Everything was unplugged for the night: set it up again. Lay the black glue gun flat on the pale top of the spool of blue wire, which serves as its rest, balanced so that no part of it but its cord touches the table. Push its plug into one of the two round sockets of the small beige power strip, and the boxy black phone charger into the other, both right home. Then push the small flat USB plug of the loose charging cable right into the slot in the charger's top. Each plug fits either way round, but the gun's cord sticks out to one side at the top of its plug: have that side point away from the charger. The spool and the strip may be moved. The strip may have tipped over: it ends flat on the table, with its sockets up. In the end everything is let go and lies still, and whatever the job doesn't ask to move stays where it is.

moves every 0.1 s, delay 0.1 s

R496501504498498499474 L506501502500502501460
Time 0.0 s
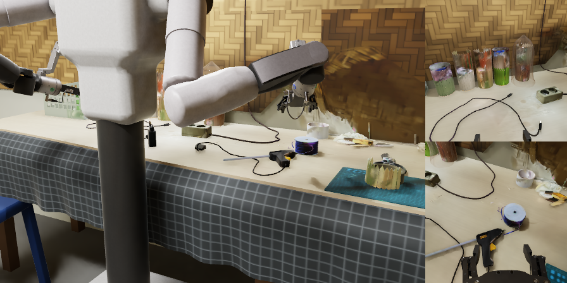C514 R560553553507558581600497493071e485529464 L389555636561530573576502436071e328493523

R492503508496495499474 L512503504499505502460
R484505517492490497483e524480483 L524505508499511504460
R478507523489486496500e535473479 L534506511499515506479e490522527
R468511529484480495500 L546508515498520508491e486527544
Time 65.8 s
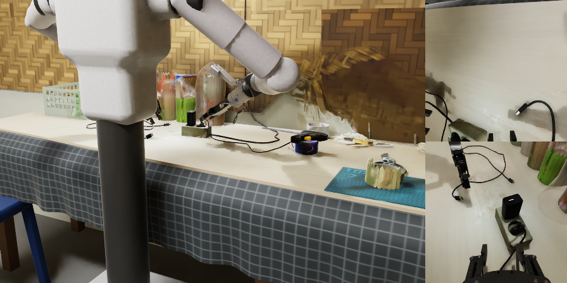C514 R493577634438557553565501576047e539522520 L445582644547586483422550537027e350487626

L488502487521516501500
L488502486521516501500
L487502486521516501500
L486503486520516501500
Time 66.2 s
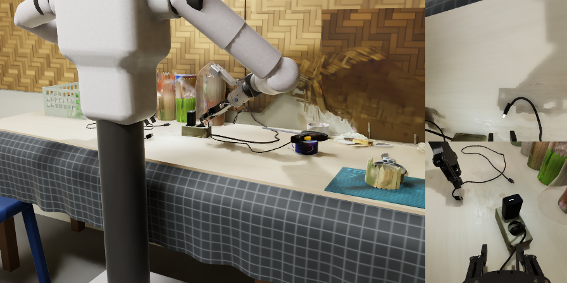C514 R493577634438557553565501576047e539522520 L439583641543590502433531567027e343486621

L486504485520516501500
L488505486518514501500
L489506487516513502500
L495510492511509502500
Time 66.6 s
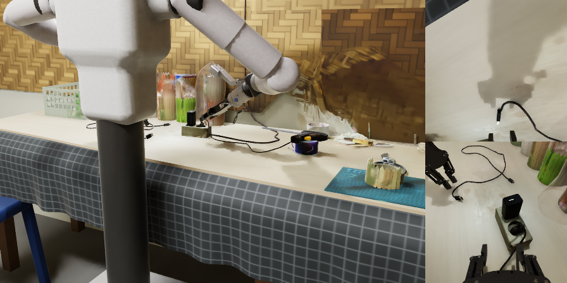C514 R493577634438557553565501576047e539522520 L434584638544588519449507586027e338485617

L501515494506505501500
L505516498502502500500e506512504
L505516499e507512504
L504510500
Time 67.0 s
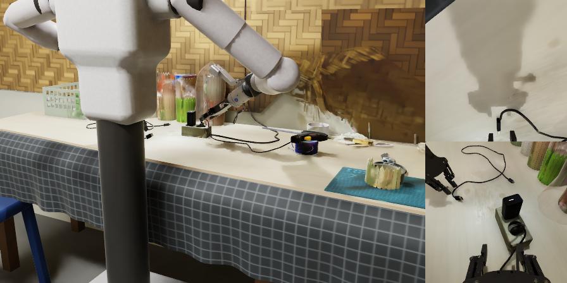C514 R493577634438557553565501576047e539522520 L435589638544587522452502588027e338487617

L502504498
hold
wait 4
L503503499
L505505500
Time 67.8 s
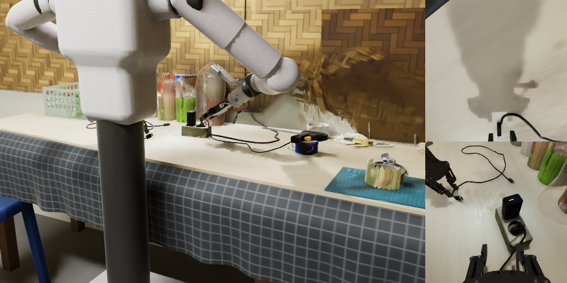C514 R493577634438557553565501576047e539522520 L436591638544587521452503588027e340489618

L505508501499501500500
L504509502
L504509502499501500500
L504509501499501499500
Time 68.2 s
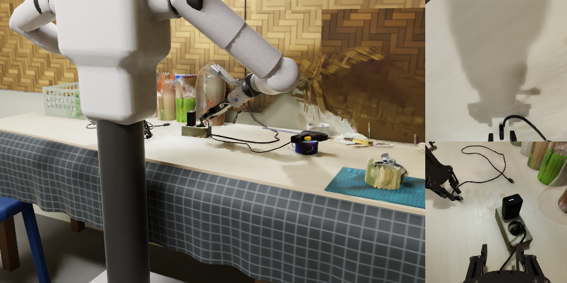C514 R493577634438557553565501576047e539522520 L438593638545587520454504588027e342490619

L502506501
L499503499
hold
hold
